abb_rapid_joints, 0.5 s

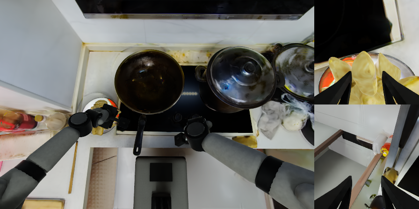R joints -95 18 -111 -86 24 44 -83, 330 -169 170, -47 -42 -77, 86 -2 -51, 39. L joints -64 47 -82 -78 -7 2 -56, 453 265 75, -1 -1 -100, -94 35 1, 41. Camera 351 39 763, 25 0 -97, 1 -100 0
T_ROB_R: MoveAbsJ [-94.9,17.8,-110.9,-86.1,23.7,43.8,-82.9], vmax, fine, tool0;
T_ROB_R: g_MoveTo 39.5;
T_ROB_L: MoveAbsJ [-63.9,47.5,-82.1,-77.5,-7.3,1.9,-56.1], vmax, fine, tool0;
T_ROB_L: g_MoveTo 40.7;

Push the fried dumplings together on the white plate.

T_ROB_R: g_MoveTo 40.1;
T_ROB_L: MoveAbsJ [-68.5,56.3,-80.1,-83.4,6.2,6.7,-57.1], vmax, fine, tool0;
T_ROB_L: g_MoveTo 55.5;
